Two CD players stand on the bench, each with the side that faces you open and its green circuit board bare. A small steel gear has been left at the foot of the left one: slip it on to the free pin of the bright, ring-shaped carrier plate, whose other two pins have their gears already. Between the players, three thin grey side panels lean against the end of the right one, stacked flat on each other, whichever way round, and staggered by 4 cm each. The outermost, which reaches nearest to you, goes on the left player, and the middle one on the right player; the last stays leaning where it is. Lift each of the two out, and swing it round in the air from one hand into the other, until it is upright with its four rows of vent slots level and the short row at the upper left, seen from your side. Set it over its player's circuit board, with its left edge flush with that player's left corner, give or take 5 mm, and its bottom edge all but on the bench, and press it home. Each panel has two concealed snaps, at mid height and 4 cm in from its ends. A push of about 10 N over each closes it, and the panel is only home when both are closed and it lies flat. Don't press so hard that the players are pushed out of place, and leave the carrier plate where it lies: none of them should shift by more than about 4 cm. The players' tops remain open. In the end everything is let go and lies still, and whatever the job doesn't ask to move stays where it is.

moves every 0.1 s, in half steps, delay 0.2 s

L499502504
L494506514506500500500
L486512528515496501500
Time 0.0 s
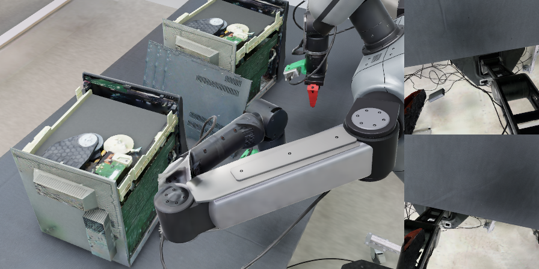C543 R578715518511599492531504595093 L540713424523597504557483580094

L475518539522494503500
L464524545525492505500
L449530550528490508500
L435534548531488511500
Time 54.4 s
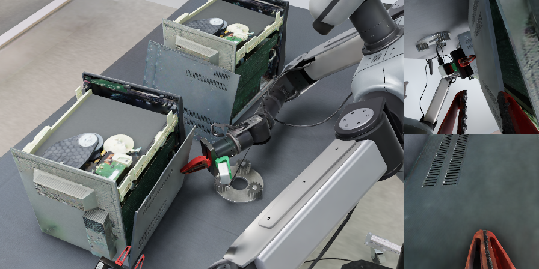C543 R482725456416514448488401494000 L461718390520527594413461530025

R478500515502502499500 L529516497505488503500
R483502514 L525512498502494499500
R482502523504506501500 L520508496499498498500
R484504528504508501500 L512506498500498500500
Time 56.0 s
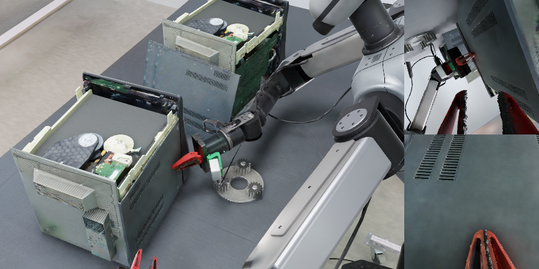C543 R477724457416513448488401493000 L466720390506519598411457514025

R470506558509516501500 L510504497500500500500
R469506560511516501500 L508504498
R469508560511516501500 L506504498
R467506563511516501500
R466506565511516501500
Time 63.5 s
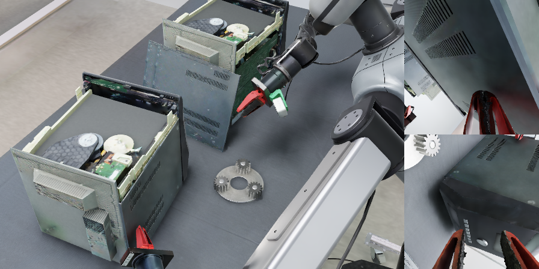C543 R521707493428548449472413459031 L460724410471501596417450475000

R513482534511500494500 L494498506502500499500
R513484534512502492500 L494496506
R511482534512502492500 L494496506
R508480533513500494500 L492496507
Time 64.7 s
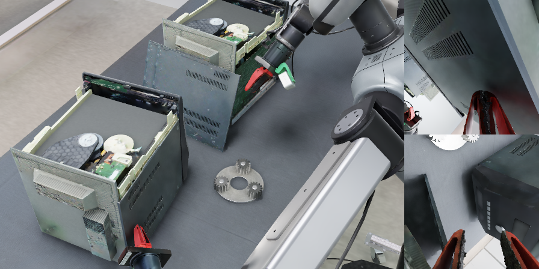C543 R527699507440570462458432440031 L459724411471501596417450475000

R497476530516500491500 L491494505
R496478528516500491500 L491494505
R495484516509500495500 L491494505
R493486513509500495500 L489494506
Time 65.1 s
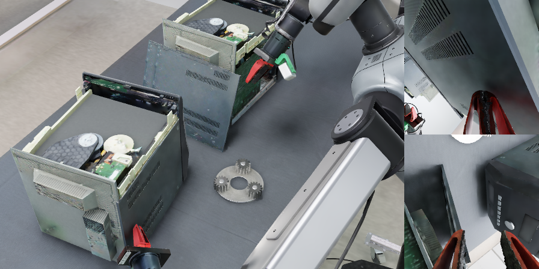C543 R528696513445578469453441434031 L458724411470501596417450475000

R494490514510500493500 L489494506
R491486518510498493500 L487494506502498499500
R490486516511498494500 L487494506
R490488516509500495500 L487492504
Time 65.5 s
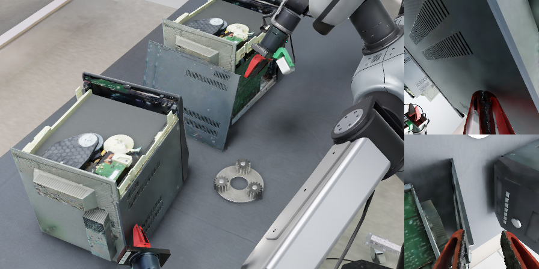C543 R527694516449582474451448430031 L458724411471501596417449475000

R493490511509498495500 L485492507
R495492510507500496500 L485492505503496501500
R494494508507500496500 L485492505
R494496508505500496500 L483492505
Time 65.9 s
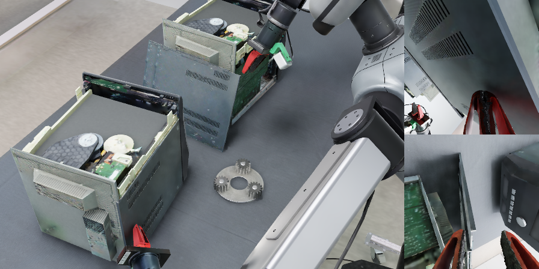C543 R526692518453586479449454427031 L458724411471501596417450475000

R494496506505498496500 L483492505
R494496508505498496500 L481492506
R494496506505500496500 L481490506504496499500
R495498506 L481490506504496499500
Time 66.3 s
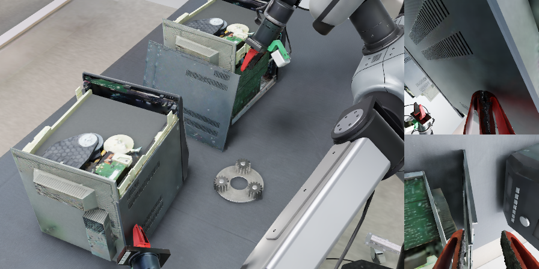C543 R525691520455587482449458425031 L458724411471501596417449475000

R497498505503500497500 L479490507
R499500504 L479490507
R497498503 L479490507504494499500
R497498503503500497500 L479490507504494499500
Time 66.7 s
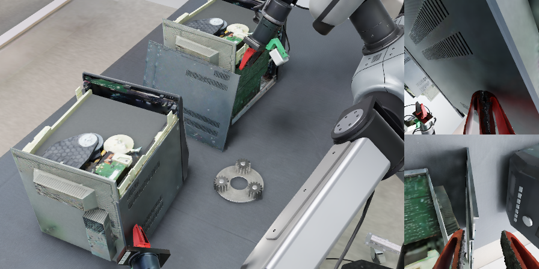C543 R524690521456588484448460425031 L458724411471501596417449476000

R497498505 L477490507504494499500
R497498503503498497500 L477490507504494499500
R497500505 L475490508504494499500
R495500506503500497500 L475488508504494499500
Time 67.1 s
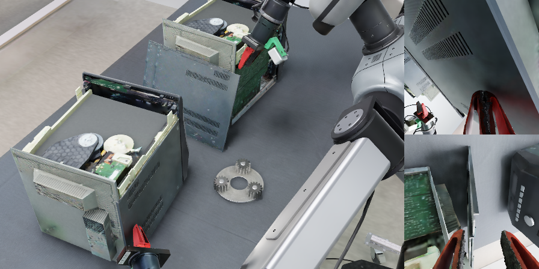C543 R524690521458589485447462424031 L458724411471501596417449476000

R497500505 L475488508504494499500
R497498503504500499500 L473488508503494497500
R497498503 L473488508504494499500
R497498503503498497500 L473488507504494499500
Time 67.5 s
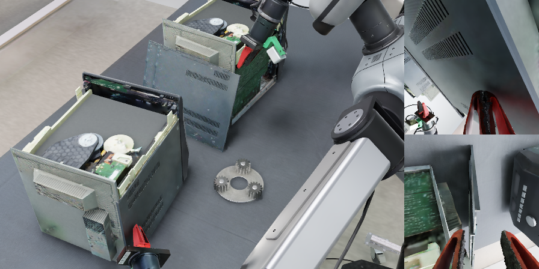C543 R523689522459590486447464423031 L458724411471501596417449476000

R499500503 L473488507504494499500
R499500503 L473488508504494499500
L473488507504494499500
L473488508504494499500
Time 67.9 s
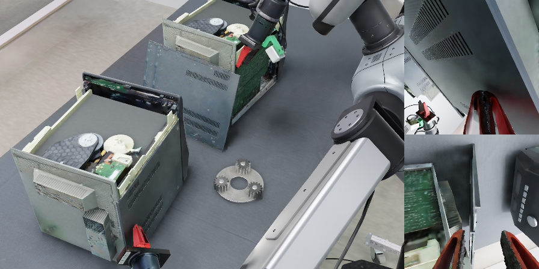C543 R522689522460591487447466422031 L458724411471501596417449476000

L473488508504494499500
L473488507504494499500
L473488508504494499500
L473488508504494499500
L473488507504492499500
R496512499 L477490507502494499540
R491522497 L483492505503494497540
R487530493 L484490503504494499533
R489534491 L481482500504494499514
R489534493 L486482496504496499500
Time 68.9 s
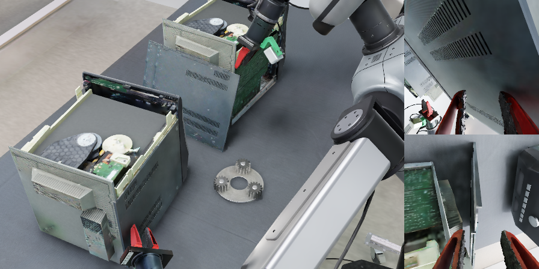C543 R521691523460591488447466422031 L460726412472502596417450477032

R489534493 L497484497506496500500
R491532492 L503488497504498501500
R494526494 L510484493
R494522494 L519482488
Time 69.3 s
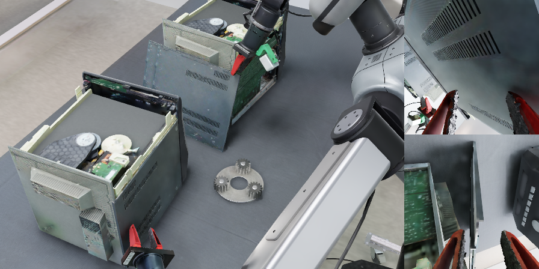C543 R519696522460591488447466422031 L460726412472502596417450476040

R494520495 L526484483
R494518495 L528488483
R496518495 L528492483
R495516497 L527494485
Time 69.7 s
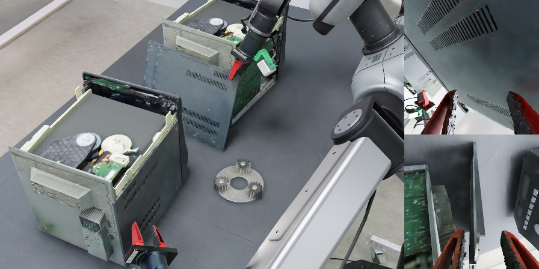C543 R518699521460591487447466422031 L463723411471500596417450475041

R497512497 L518496490
R497514497 L514494491
R494516495 L515490493
R494518495 L516488491
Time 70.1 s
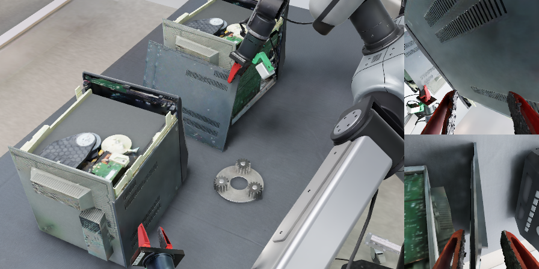C543 R517701521460591487447466422031 L466721409471500596417450475041

R494516495 L514490491
R496516495 L512492492
R496514495 L512494492
R497514497 L512494492
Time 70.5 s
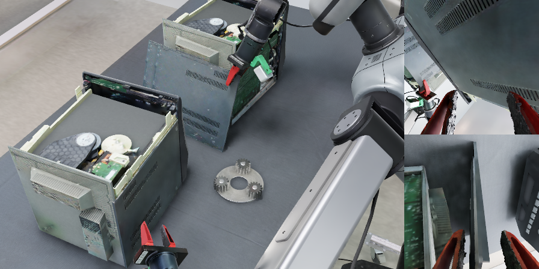C543 R516704521460591488447466422031 L468719408471500596417450475041

R497512497 L512494492
R497512497 L511496494
R497510497 L509496495
R497510497 L509498495
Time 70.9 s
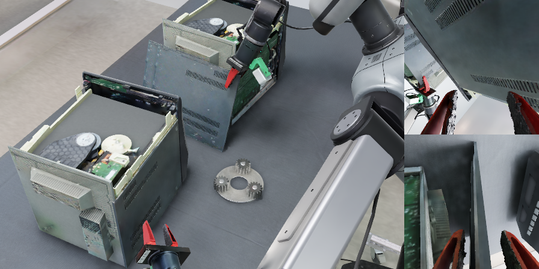C543 R515705521460591487447466422031 L469717408471500596417450475041

R497510497 L509498495
R499510496 L509498495
R499508496 L509498495
R499508496 L508498493
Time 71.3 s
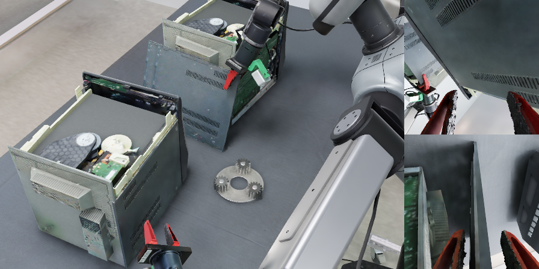C543 R514707520460591488447466422031 L470716407471500596417450475041

R497508497 L508498493
R497508497 L509498495
R497508497 L509498495
R499508496 L507500496
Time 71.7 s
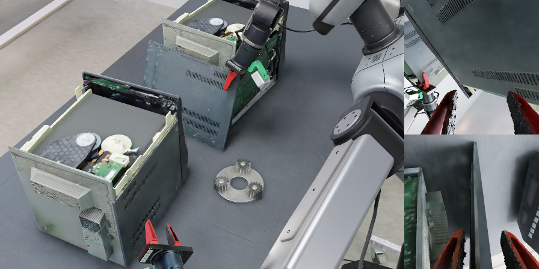C543 R514708520460591488447466422031 L471715407471500596417450475041

R499508496 L507500496
R499508496 L509498495
R497508497 L509498495
R497506499 L507500496
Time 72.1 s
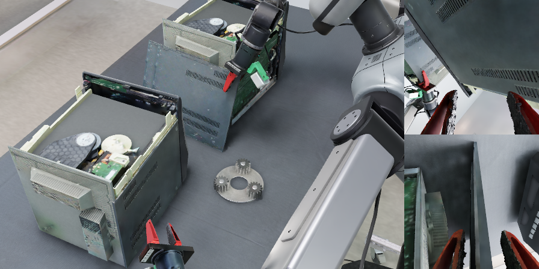C543 R514708520460591488447466422031 L471715407471500596417450475041

R499504498 L505500496
R499504498 L506502498
R499504496 L506502498
R499504498 L506502498
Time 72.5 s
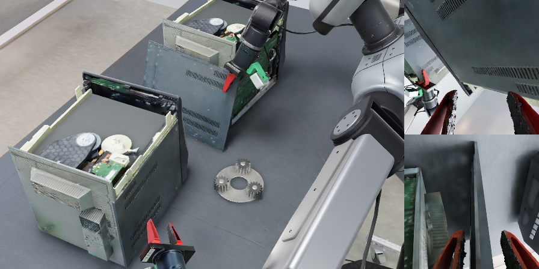C543 R514709520460591488447466422031 L472714406471500596417450475041

L503502497
hold
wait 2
R499500498500500500469
R499500498500500500469
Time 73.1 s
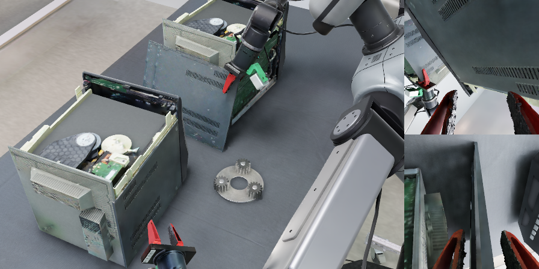C543 R514709520460591488447466422031 L472714406471500596417450475041

R500500500500500500482
hold
hold
hold
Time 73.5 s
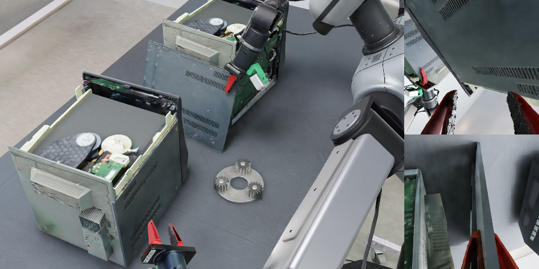C543 R514710520461591488447466422004 L472714406471500596417450475041

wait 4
R496488495500498500497 L504496505497504499500
R494478489500496500497 L507494510497506497500
R491470486 L506490513497508499500
R488464489501494502497 L502488514497508499500
R488460495 L502488514497506499500
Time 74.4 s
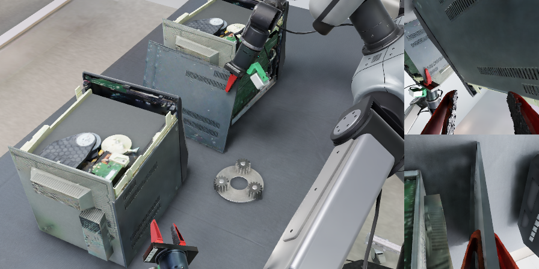C543 R514708519462592487447467422004 L474715407474503596415451478041

R489458499 L504488511497506499500
R489458499 L504488511496506499500
R491458499501498504497 L502490512496506501500
R491458499 L502488512498506501500
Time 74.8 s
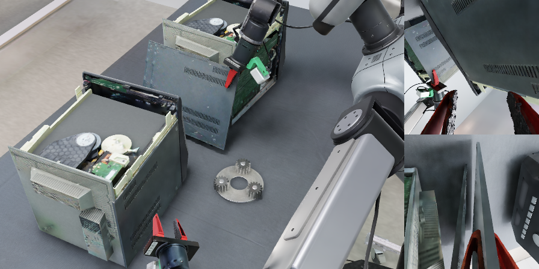C543 R513703518463592486448467421004 L475713409478505597414453483041

R491456499501498504497 L504490511497506499500
R491460499 L503490510
R489460499 L501490510498504501500
R492460501 L501490510497506499500
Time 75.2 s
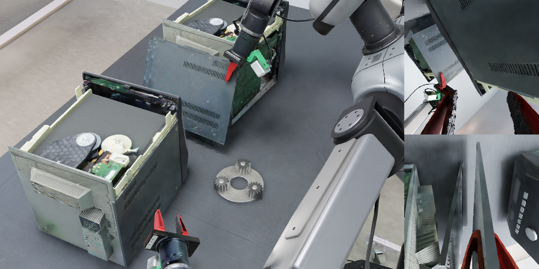C543 R513698517463592485449466421004 L476712411482507598412453487041

R492458501 L502488512497506499500
R492458501503498503497 L501490510498506501500
R492458501 L504490511498506501500
R494458500 L502490512496504501500
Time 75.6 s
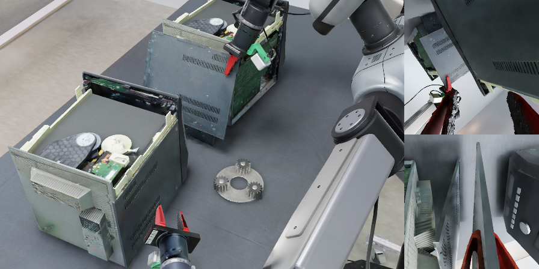C543 R513692517463592485449466421004 L477711413486509599411455492041

R494456502 L504490511497504499500
R492460502 L502490508497504499500
R492462496 L503490510498506501500
R495462491499502503497 L504488513498506501500
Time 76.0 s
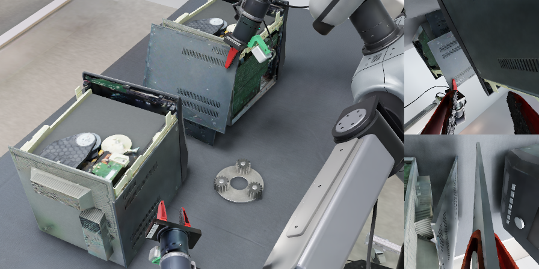C543 R513686517463592485450467420004 L479710415489512599410456496041

R496462487 L503488516496506499500
R494460487498504501497 L505488515496508499500
R494460487 L505486515496508501500
R496460487500504500497 L503488516497506499500
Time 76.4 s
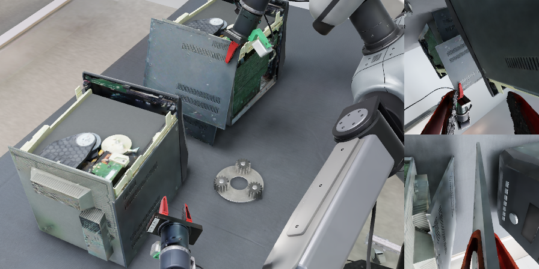C543 R513680515463592485448466421004 L480709417494514599410457501041

R496460487 L505486515497506499500
R494466489500502500497 L504490511
R495472485500506500497 L504488513498506501500
R498474480497508499497 L505490515496506499500
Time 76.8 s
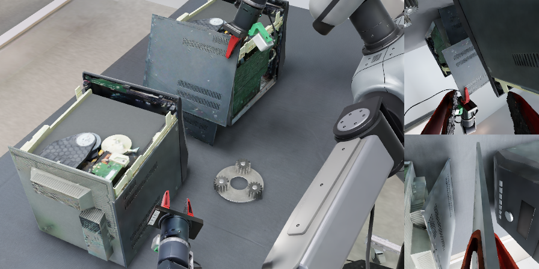C543 R513675512465592484446466423004 L481707420498517599409459506041

R500476473497506497497 L504486518496506501500
R498474473497508497497 L505486517498506501500
R497474471497506497497 L505486517497506499500
R497474471497506497497 L506488519496508499500
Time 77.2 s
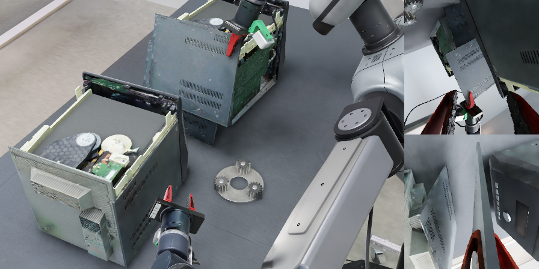C543 R513672508467593483440466427004 L483706422502520598409460510041

R498476475497506499497 L505488517496506501500
R498480475499506498497 L505488517498506501500
R500482473497508497497 L508488518497506499500
R500482468496508495497 L506488519498506501500
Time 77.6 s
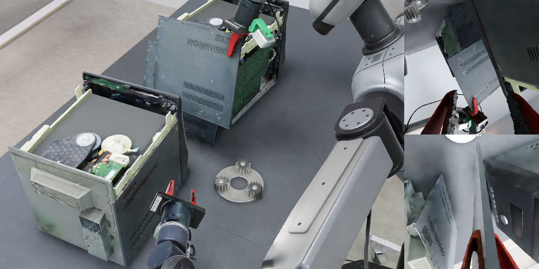C543 R513669504469593482436466431004 L484704424506523597409462514041

R500482468497508497497 L506488519498508501500
R499482469497508497497 L506488519497508499500
R499484471497506497497 L507488521498506501500
R499484471497508497497 L507488521498506501500
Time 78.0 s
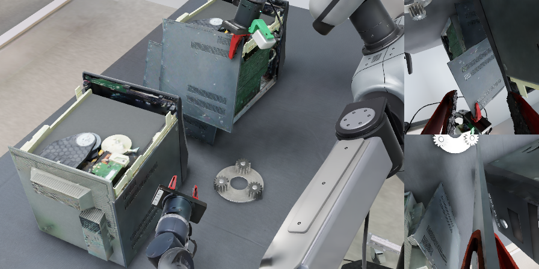C543 R514667498472594481430467437004 L486703426510525596409464519041

R501486470497508497497 L508488518497506499500
R500486468496508495497 L508486518498506501500
R500486468496508495497 L508488518498506501500
R500486468497510497497 L507488521498506501500
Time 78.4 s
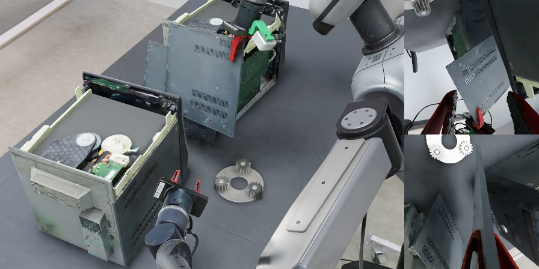C543 R515665492475595479425467443004 L488701429514527595409466523041

R502486472497508497497 L506488519498506501500
R504488472496508495497 L506488519497506499500
R501488470496510495497 L508488518497508499500
R502488468496508495497 L509488520498508501500
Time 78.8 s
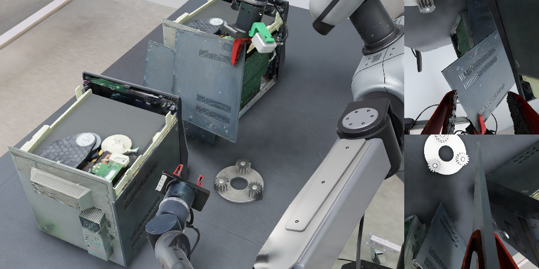C543 R516664487477595478420469449004 L489700431517529594409468527041

R502490468497508497497 L509486520498508501500
R502490468497510497497 L509486520498506501500
R502490472498508494497 L508488518498506501500
R503490470496508495497 L510488520497506499500
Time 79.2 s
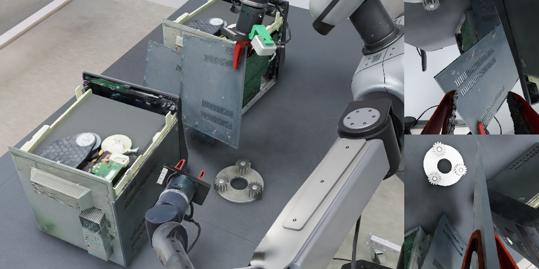C543 R516663481480595476415471456004 L490698434521532592410470531041

R503490470496510495497 L509488520496506499500
R505490469496510495497 L511486522496508501500
R503490470496512495497 L510486520496508501500
R503490470496510495497 L510486520497508499500
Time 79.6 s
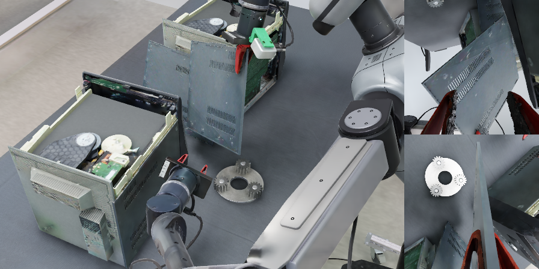C543 R517662475483595474411474463004 L492697437524534591410473534041

R504492472496510495497 L509486522497508499500
R505492471496512495497 L510486524496508499500
R507492468496514495497 L512486524496508501500
R507492470496512495497 L513486521496508501500
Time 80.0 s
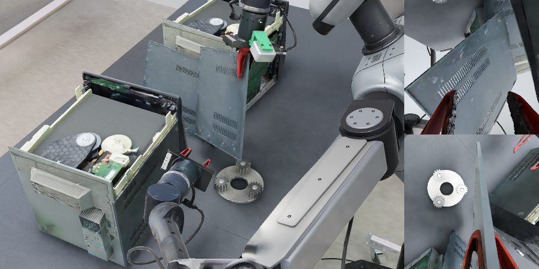C543 R518661469485595472407476472004 L494695440529537589411476539041

R507494470496514493497 L514484523494508500500
R510494472495518491497 L515482527494510500500
R510496474496516493497 L515482529494510500500
R513498481498518492497 L515484529494510500500
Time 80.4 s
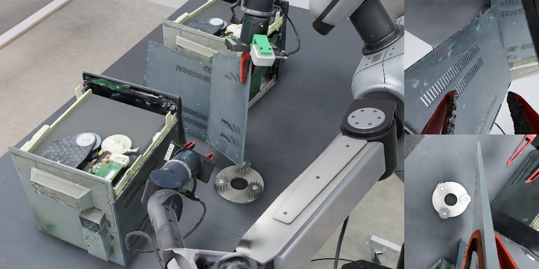C543 R519661465486594470404480481004 L496693443532540586412479543041

R515500487499520490497 L517482528494510500500
R516500491499520490497 L515482529494510500500
R518502498499520490497 L517482528492510501500
R519506507501520491497 L515484529492508501500
